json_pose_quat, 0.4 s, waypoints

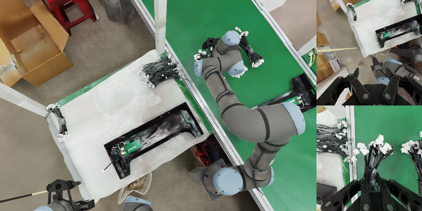R 541 -535 60, 0 21 -98, 0 -98 -21, 31. L 241 296 419, 0 0 -100, -34 -94 0, 87. Camera 216 -30 1421, 20 -11 -97, -49 -87 0
{"right": {"position": [0.541, -0.535, 0.060], "rotation": [0.107, -0.994, 0.000, -0.002], "gripper": 0.031}, "left": {"position": [0.241, 0.296, 0.419], "rotation": [0.002, 0.985, -0.174, 0.003], "gripper": 0.087}}

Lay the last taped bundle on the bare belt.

{"right": {"position": [0.540, -0.541, 0.033], "rotation": [0.106, -0.994, 0.000, -0.002], "gripper": 0.065}, "left": {"gripper": 0.088}}
